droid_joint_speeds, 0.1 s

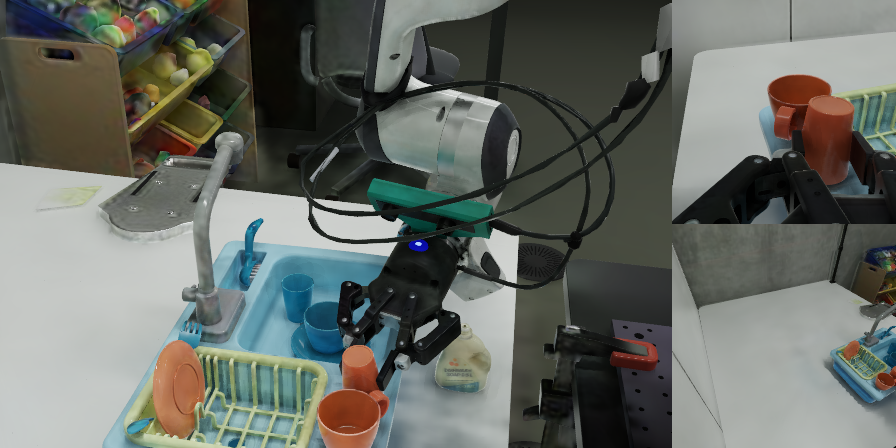R joints -8 48 -26 -128 80 87 6, 411 -22 134, 27 92 -29, 96 -29 -2, 38. Camera 322 537 640, 18 -84 -51, -98 -21 0

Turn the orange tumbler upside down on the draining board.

[-0.05, -0.01, 0.04, 0.01, -0.03, 0.02, -0.01, 1.00]
